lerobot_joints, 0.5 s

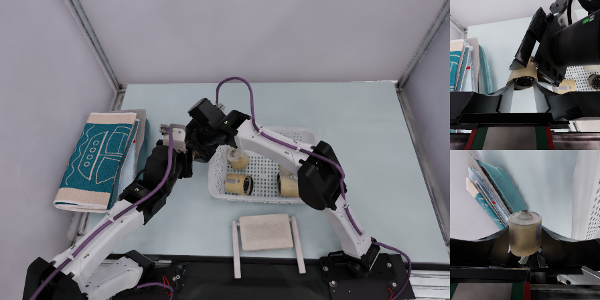R joints 49 128 118 -40 -4 85, 351 167 155, 38 52 -77, -44 -63 -64, 63. L joints -32 60 39 -6 -18 -5, 309 176 183, 89 -18 -42, -23 -97 -5, 45. Camera -171 24 959, 54 3 -84, -5 -100 -6
{"right_j1.pos": 48.6, "right_j2.pos": 128.4, "right_j3.pos": 118.0, "right_j4.pos": -40.1, "right_j5.pos": -3.7, "right_j6.pos": 85.4, "right_grip.pos": 71, "left_j1.pos": -31.9, "left_j2.pos": 59.8, "left_j3.pos": 39.0, "left_j4.pos": -5.9, "left_j5.pos": -17.8, "left_j6.pos": -5.0, "left_grip.pos": 51}

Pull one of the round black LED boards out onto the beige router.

{"right_j1.pos": 48.8, "right_j2.pos": 128.7, "right_j3.pos": 118.4, "right_j4.pos": -40.5, "right_j5.pos": -5.1, "right_j6.pos": 85.5, "right_grip.pos": 24, "left_j1.pos": -31.7, "left_j2.pos": 59.8, "left_j3.pos": 39.2, "left_j4.pos": -6.3, "left_j5.pos": -17.8, "left_j6.pos": -4.5, "left_grip.pos": 1}
